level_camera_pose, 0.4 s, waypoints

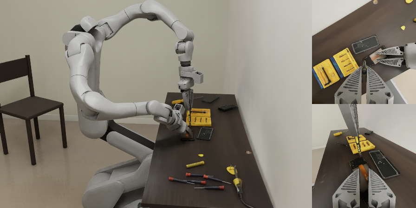R 166 791 1718, 40 61 69, 87 0 -50, 31. L 183 680 1806, 9 99 -4, -58 2 -81, 15. Camera 811, 0 34 94, 100 0 0
R541698680540561569587500450031 L546670702509599496442502419015

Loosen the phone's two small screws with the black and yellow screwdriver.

R541698680540561569587500450032 L546665702510599495438502422000
